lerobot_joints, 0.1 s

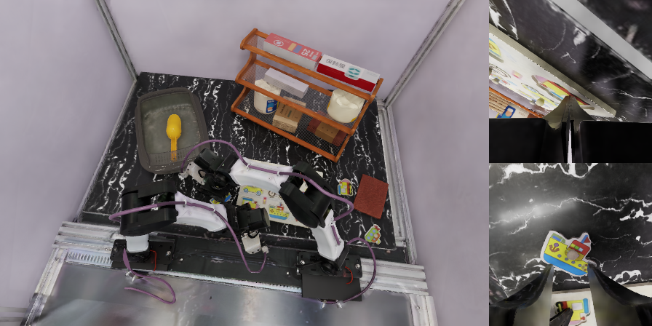R joints 59 118 85 -36 -6 -17, 214 76 41, 8 36 -93, 98 -21 1, 35. L joints -77 107 53 -14 -20 80, 174 -29 15, 43 -26 -87, -36 83 -42, 0. Camera -165 -34 975, 48 3 -88, 6 -100 1
{"right_j1.pos": 59.4, "right_j2.pos": 118.1, "right_j3.pos": 84.7, "right_j4.pos": -36.1, "right_j5.pos": -6.5, "right_j6.pos": -17.2, "right_grip.pos": 41, "left_j1.pos": -77.0, "left_j2.pos": 107.1, "left_j3.pos": 52.7, "left_j4.pos": -14.2, "left_j5.pos": -20.4, "left_j6.pos": 79.8, "left_grip.pos": 0}

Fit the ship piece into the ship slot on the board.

{"right_j1.pos": 58.5, "right_j2.pos": 119.1, "right_j3.pos": 85.5, "right_j4.pos": -36.0, "right_j5.pos": -8.0, "right_j6.pos": -17.2, "right_grip.pos": 41, "left_j1.pos": -76.9, "left_j2.pos": 108.0, "left_j3.pos": 50.5, "left_j4.pos": -15.0, "left_j5.pos": -16.9, "left_j6.pos": 78.7, "left_grip.pos": 0}
